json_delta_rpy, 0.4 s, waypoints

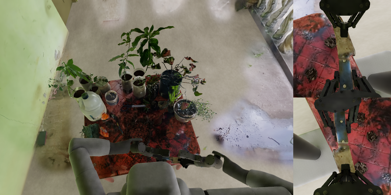R 215 -183 83, 18 59 -78, 96 -29 0, 0. L 237 -95 67, -14 -69 -71, -98 20 0, 28. Camera 54 24 1228, 49 -1 -87, -4 -100 -1

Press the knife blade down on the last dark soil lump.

{"right": {"position": {"x": -2.8, "y": -9.9, "z": -0.3}, "rotation": {"roll": 0.0, "pitch": 0.0, "yaw": -0.4}}, "left": {"position": {"x": -5.7, "y": -8.5, "z": 1.0}, "rotation": {"roll": 0.2, "pitch": 0.1, "yaw": 2.0}, "grip": 0.00}}
